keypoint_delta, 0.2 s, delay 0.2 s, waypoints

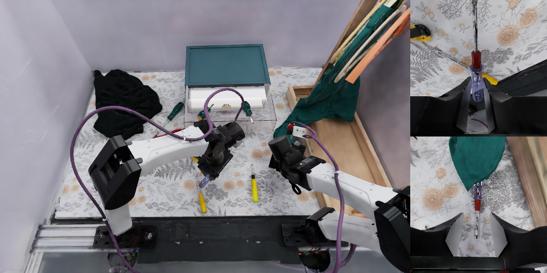R 259 807 381, 21 70 68, 96 -1 -29, 48. L -6 769 314, 8 99 10, 78 0 -63, 18. Camera 853, -3 85 52, 100 3 0

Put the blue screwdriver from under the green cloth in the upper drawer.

R503515523489497502490501506 L500500500486500511514500488
